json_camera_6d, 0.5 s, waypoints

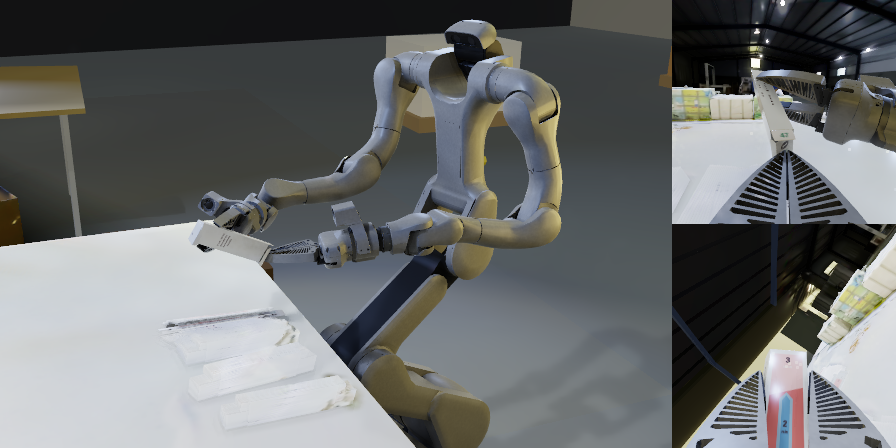R -261 24 1612, -19 16 -97, -56 79 24, 54. L -144 71 1691, -98 15 -13, -18 -36 92, 0. Base. Camera 816, 0 -94 -34
{"right": {"position": [-0.261, 0.024, 1.612], "rotation": [-0.804, -0.592, 0.054, -0.565, 0.789, 0.242], "gripper": 0.054}, "left": {"position": [-0.144, 0.071, 1.691], "rotation": [-0.089, -0.921, -0.380, -0.181, -0.360, 0.915], "gripper": 0.000}, "base": [0.000, 0.000, 0.000]}

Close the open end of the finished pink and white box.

{"right": {"position": [-0.261, 0.024, 1.612], "rotation": [-0.805, -0.591, 0.052, -0.564, 0.789, 0.242], "gripper": 0.050}, "left": {"position": [-0.145, 0.069, 1.683], "rotation": [-0.087, -0.922, -0.377, -0.183, -0.358, 0.916], "gripper": 0.000}, "base": [0.000, 0.000, 0.000]}
